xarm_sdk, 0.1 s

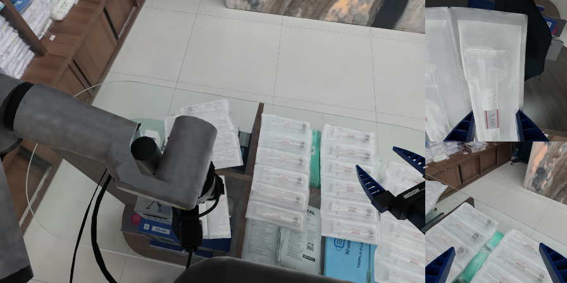R 392 -280 180, 77 50 -40, 57 -81 8, 86. L 282 88 78, 8 2 -100, -25 97 0, 36. Camera 130 20 730, 41 7 -91, 18 -98 0
right.set_servo_cartesian([392.2, -280.4, 180.0, 168.4, -65.9, 45.8])
right.set_gripper_position(718)
left.set_servo_cartesian([281.5, 88.5, 78.1, -180.0, 4.8, -165.7])
left.set_gripper_position(301)

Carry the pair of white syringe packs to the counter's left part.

right.set_servo_cartesian([375.6, -273.0, 166.1, 169.7, -62.7, 51.5])
right.set_gripper_position(663)
left.set_servo_cartesian([287.4, 124.1, 78.3, -180.1, 4.4, -173.7])
left.set_gripper_position(239)
